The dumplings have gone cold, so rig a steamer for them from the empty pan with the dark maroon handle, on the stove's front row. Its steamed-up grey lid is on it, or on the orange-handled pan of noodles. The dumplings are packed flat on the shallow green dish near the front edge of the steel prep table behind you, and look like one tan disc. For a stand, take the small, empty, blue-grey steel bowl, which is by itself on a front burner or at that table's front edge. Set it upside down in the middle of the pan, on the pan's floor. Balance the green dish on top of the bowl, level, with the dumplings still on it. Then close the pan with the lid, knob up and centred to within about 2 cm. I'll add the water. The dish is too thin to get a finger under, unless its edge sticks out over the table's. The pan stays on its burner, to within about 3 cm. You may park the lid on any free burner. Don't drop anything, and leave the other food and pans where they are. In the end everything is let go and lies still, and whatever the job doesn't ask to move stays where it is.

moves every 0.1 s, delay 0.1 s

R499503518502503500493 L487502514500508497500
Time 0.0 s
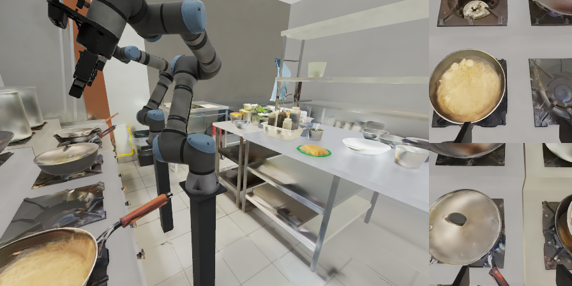C519 R305514543461588474446501584088 L413513365458588475448499585088

R498505536504506500493 L474504527501517495500
R500510566507511500485 L454508549501529492493
R502514589508516499485 L438511566501539490493
R509518607509520499483 L426514579500545490489
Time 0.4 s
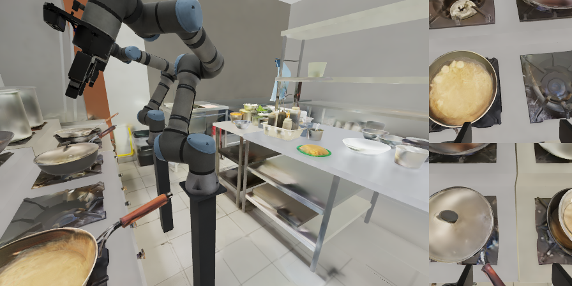C519 R305515553459589479451498587081 L406514372459590483461500592088

R516520617509523498484 L419517587500548490489
R525523621509525498483 L415518591499549490490
R533524622509527497484 L413519592498549490492
R541526620508528496484 L413520593497547490491
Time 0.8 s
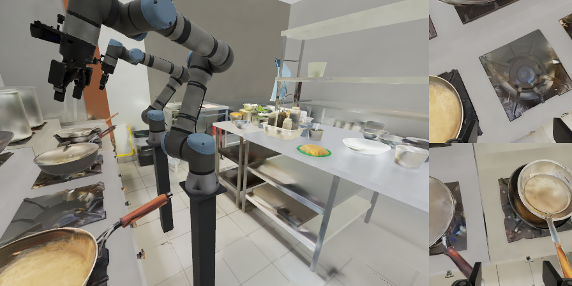C519 R308519578458590492466493594065 L389518390462593497495502600078

R547527618508530496484 L413521594496545491492
R553528616508532495486 L413523594496543491492
R557529614508534494486 L413524594495541492494
R560530612507537493492 L413526594495539492500
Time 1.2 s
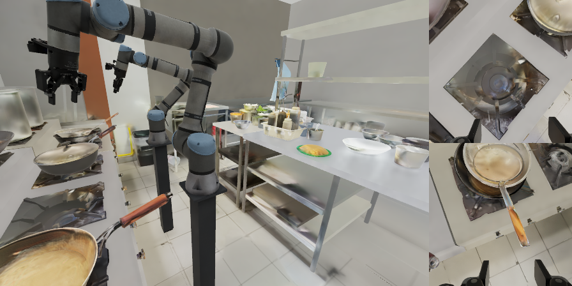C519 R319526610462592510493486599049 L366523414472596508537503593069

R563531611507539493494 L413527593495537493500
R565532610506541492500 L413529593494535493500
R567532609505542492500 L413531593494533493500
R569532607504543492500 L414534592494531493500
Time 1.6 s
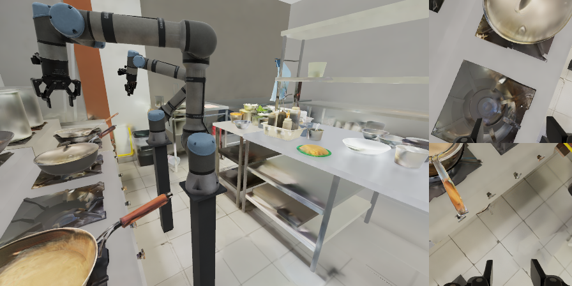C519 R332532633472593525520481596043 L347529433480597511561503579067

R572531606503543492500 L414536592493529493500
R576530603502543492500 L415540591493528493500
R579529601501542493500 L416542590493527494500
R584529597500541493500 L418548588493525494500
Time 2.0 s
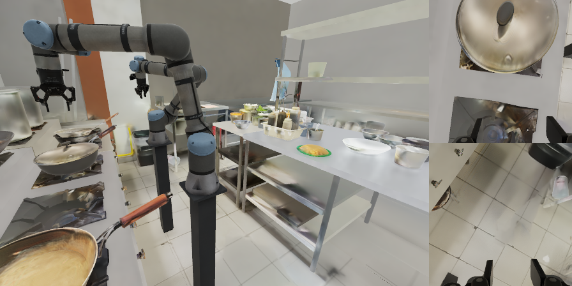C519 R350540662491593535555475580043 L324538457489599509580503560067

R588528594499540493500 L420553586493524494500
R592526589499538494500 L424562581493522494500
R596525586499536494500 L428571577492521494500
R601524580498535495500 L444573561493517494500
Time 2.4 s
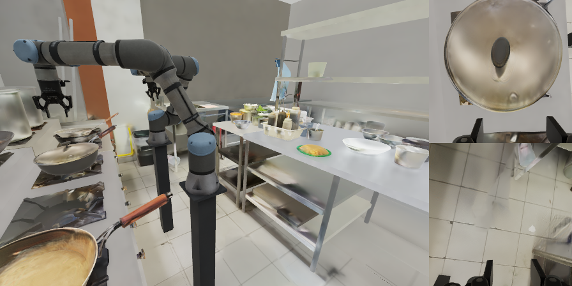C519 R368546682506593535574472561043 L307549475495600506589502545067

R605524576498533495500 L458573546494514495500
R609523569498532495500 L474555530496509497500
R612523564498531495500 L486537517497505498500
R615523557497530496500 L492521509499503499500
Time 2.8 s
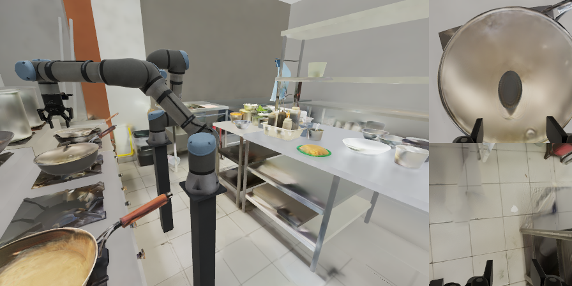C519 R392552700519593530587470539043 L296565487500600501594500534067

R618523552497529496500 L496510505
R620523545497527497500 L498505502
R622523540497526497500 L499502502
R624523533497525497500 L499501501
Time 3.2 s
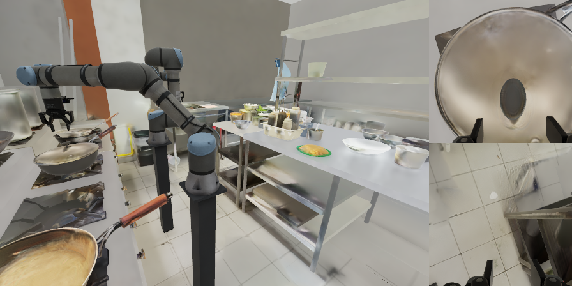C519 R420558713529593522593467518043 L294569489500600500595500532067

R626523527496525497500
R627523520496524497500
R628523515496523498500
R628523508496522498500
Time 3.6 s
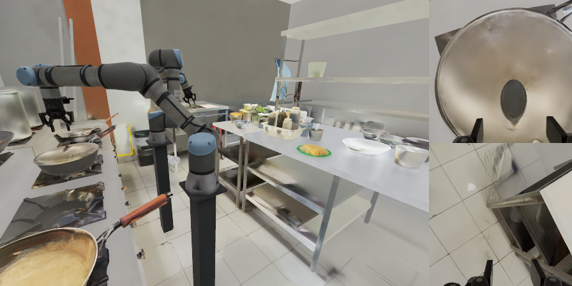C519 R449563720534593512594465499043 L294569489500600500595500532067

R628524503496522498500
R628524496496521498500
R628525491496521499500
R627526485496520499500
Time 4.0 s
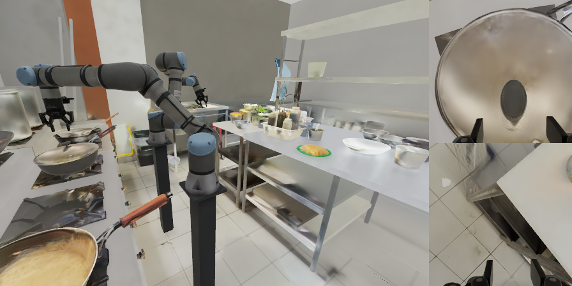C519 R484569722538593501591463481043 L294569489500600500595500532067

R626527480496519499500
R624529474496519499500
R623531469496518500500
R620534464496517500500
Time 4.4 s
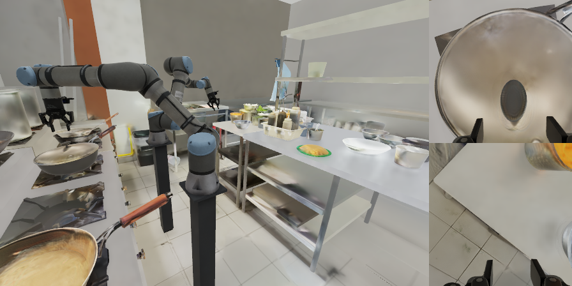C519 R510575718538592493587462470043 L294569489500600500595500532067

R618538460495517500500
R601541462495514500500
R586543465495512500500
R559534475497508500500
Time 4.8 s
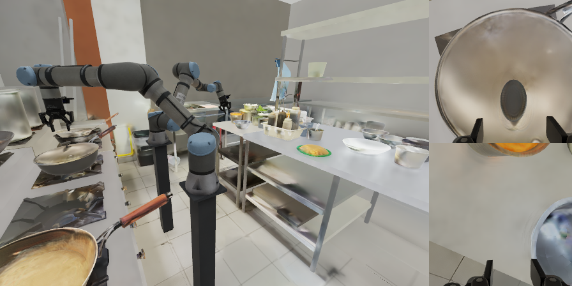C519 R537583709536592485583461459043 L294569489500600500595500532067

R537524483498505500500
R521514491
R511507496
R506503498
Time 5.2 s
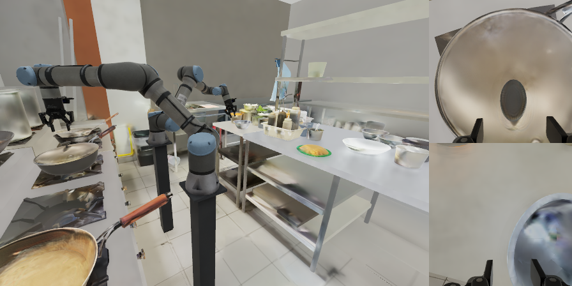C519 R548590704535592481580460456043 L294569489500600500595500532067

R503501500
hold
hold
R498499501
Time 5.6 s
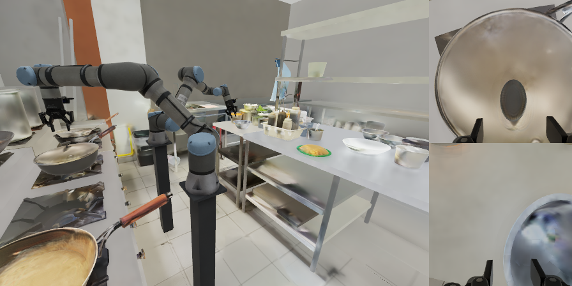C519 R550591704535592481580460456043 L294569489500600500595500532067

R498499501
R498499501
R498499500
hold
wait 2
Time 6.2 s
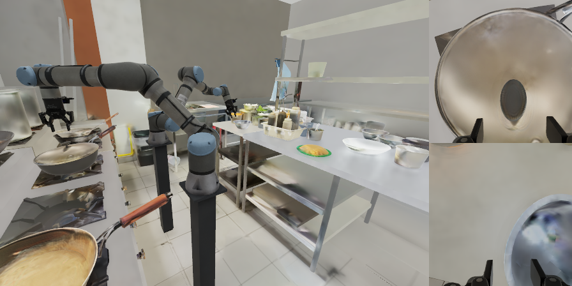C519 R549591704535592481580460456043 L294569489500600500595500532067

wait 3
R503512493 L501517502
R505523486 L502534503
R508531484 L502545504
R510536484 L503552504499501500500
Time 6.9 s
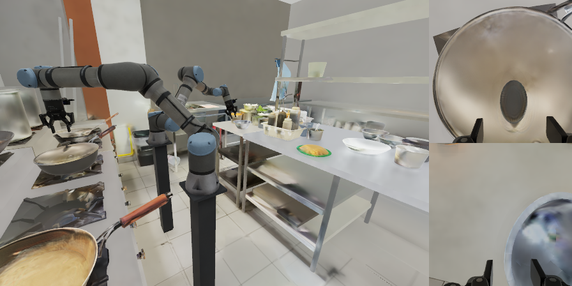C519 R550592703535592481580460456043 L294572489500600500595500532067

R509534487 L502550504
R509531490 L502548503
R507522493 L501536502
R504515496 L501524502
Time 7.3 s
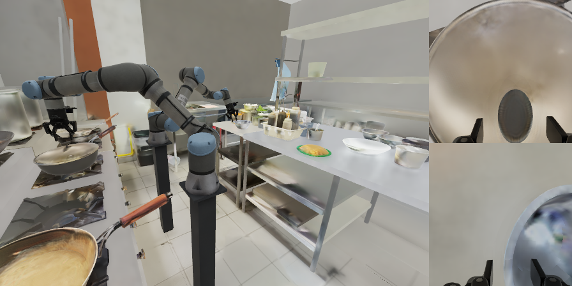C519 R552599700535592481580460456043 L295583490500600500595500531067

R503510497499500501460 L501515502
R501506499499500501460 L501508502
R501504499499500500460 L501504502500500500460
R501503500 L500501501500500500460
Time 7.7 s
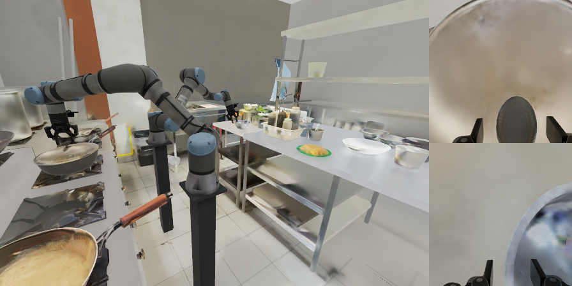C519 R553602699535592481580460456036 L295588490500600499595500531067

R501502500500500500472 L500499501500500500460
R501501500500500500486 L500497500
L500496500500500500460
L500496500500500500460
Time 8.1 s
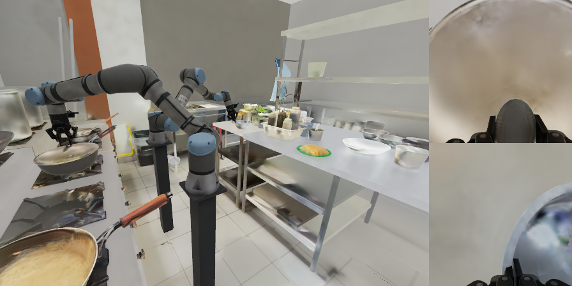C519 R553603699535592480580460456005 L295589490500600499595500531038

R500490500 L500492500501500500465
R499480500 L499489500501500501465
R499475500 L499479500501500501465
R500471500 L499468499
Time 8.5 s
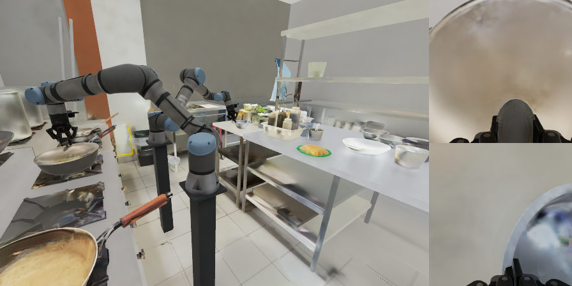C519 R553602699535592480580460456005 L295588490501600500595499531035

R500477500 L499470499
R500484500 L499476499
R500489500 L499484498
R500493500 L499490499
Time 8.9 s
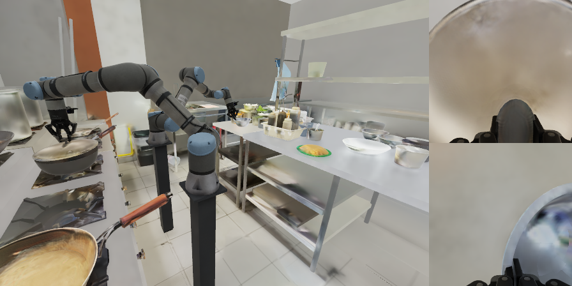C519 R553597699535592480580460456005 L295583490500600500595500531035

R499495500 L499493498
R499496500 L499495499
R499498500 L499496499
R500499500 L499497499
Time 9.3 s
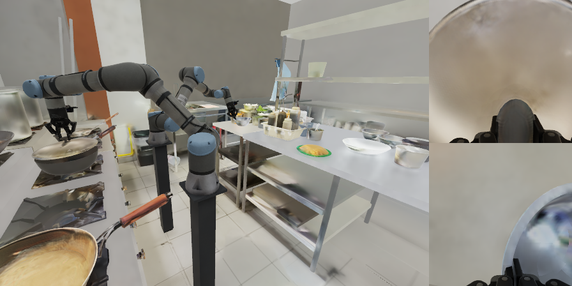C519 R553595699535592480580460456005 L295581490500600500595500531035

hold
hold
hold
hold
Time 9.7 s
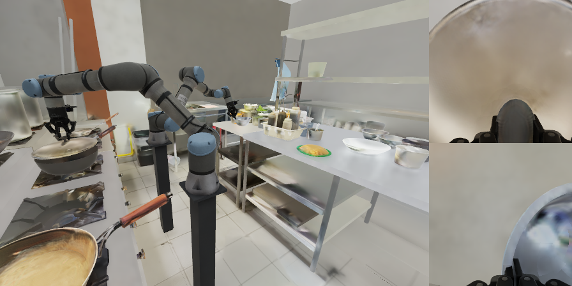C519 R553595699535592481580460456005 L295580490500600500595500531035

hold
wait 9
R490487505499497500496 L503485495
R481475510498495501496 L506469489500499500490
R458462521496490501496 L520456467500495500490
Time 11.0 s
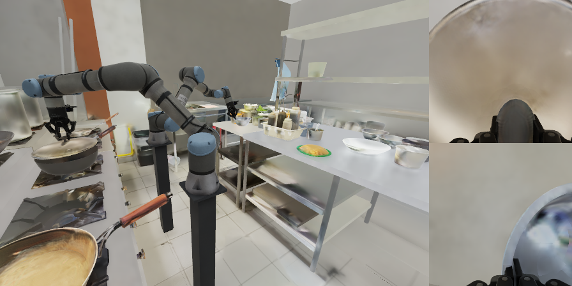C519 R552595699535592480581460456005 L295580490500600500595500531035

R439452531495485502496 L531446445500492500490
R421450536493481502496 L544454425500489500490
R408451539491477503496 L553465411500487500490
R400453538490475503496 L558479403500485500490
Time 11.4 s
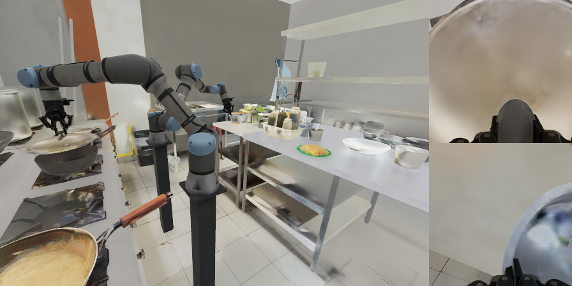C519 R540585705536591481585460467005 L301569479500600500593500536035

R394456537490474503496 L560490399500484500490
R391458533489473502496 L562502397500483500490
R389460530489472502496 L562510396500482500490
R387461524489471502496 L562519397500481500490
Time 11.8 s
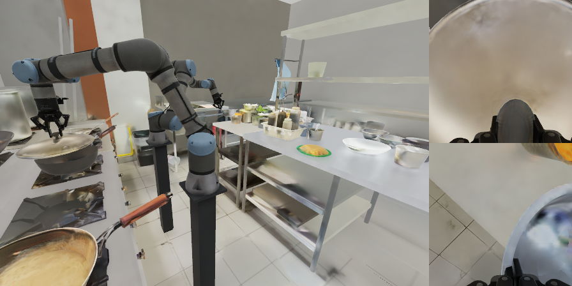C519 R515575715537591481591460489005 L315566455500600500588500548035

R386462520488471501496 L562525398500480500490
R384463515488470501496 L560534401500480500490
R384464511488469501496 L559541403499480500490
R383465505488468500496 L556552408499480500490
